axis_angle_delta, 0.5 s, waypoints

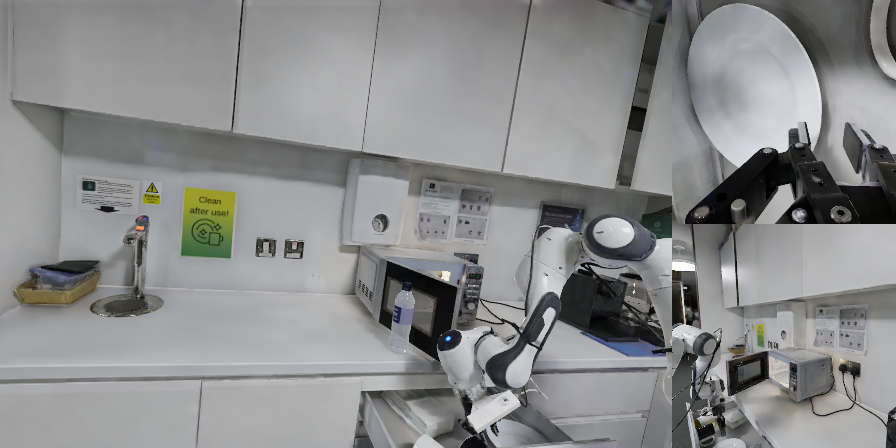R 381 88 -153, -14 -52 -84, 26 80 -54, 32. Camera -114 973 488, 86 -51 -10, -50 -86 12

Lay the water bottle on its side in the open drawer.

position: -0.8 0.5 0.6; rotation: 0.09 0.97 -0.21 1.6; gripper: 3.2
